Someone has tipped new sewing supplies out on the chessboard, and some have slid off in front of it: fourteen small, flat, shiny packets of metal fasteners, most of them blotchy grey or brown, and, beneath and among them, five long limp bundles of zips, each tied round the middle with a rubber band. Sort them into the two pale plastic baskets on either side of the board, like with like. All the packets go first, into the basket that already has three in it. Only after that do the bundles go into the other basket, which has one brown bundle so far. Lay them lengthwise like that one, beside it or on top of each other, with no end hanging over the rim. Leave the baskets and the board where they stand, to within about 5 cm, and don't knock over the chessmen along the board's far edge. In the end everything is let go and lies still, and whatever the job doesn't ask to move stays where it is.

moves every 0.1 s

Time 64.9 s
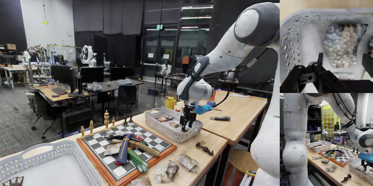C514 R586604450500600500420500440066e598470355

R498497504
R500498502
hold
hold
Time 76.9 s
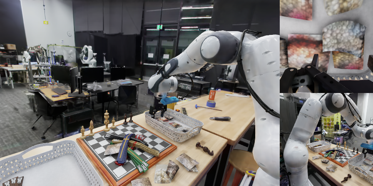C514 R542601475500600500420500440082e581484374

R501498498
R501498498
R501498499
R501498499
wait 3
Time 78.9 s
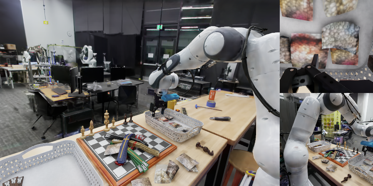C514 R541593473500600500421500439082e583481370

R463449455500491500500
R452465438500486500500
R446486427500481500500
R445499422500478499500
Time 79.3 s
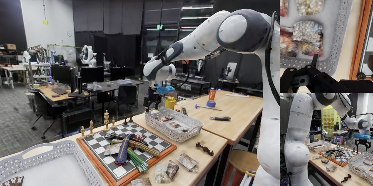C514 R527581456500600500431499428082e584474359

R447504424500475499500
R447505428501473500500
R447504431502472502500
R446503433502471502500
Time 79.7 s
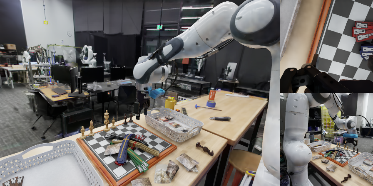C514 R510583431502600498452499412082e584471350

R446502434502471502500
R445501434502471502500
R443501435502472503500
R442502435502474503500
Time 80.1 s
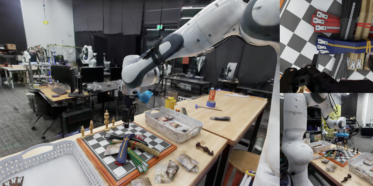C514 R494583408502600498479499402082e582470345

R444502440502477503500
R447502444502480503500
R455502457502486503500
R462503469501491503500
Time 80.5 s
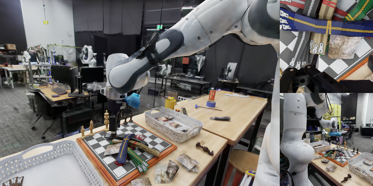C514 R482583388502600500498500400082e580470341

R473503486501496502500
R480503498
R483503505
R484504506
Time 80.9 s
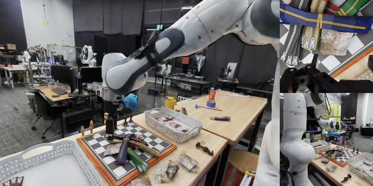C514 R480583385502600500501500400082e579470341

R484503506
R485503505
R488503504
R493502502
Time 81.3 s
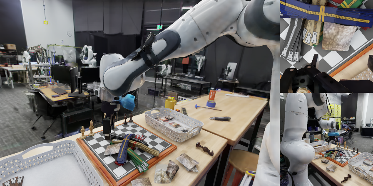C514 R476584386500600500501500400082e577471342

R497500501
hold
R502498501
R503498500
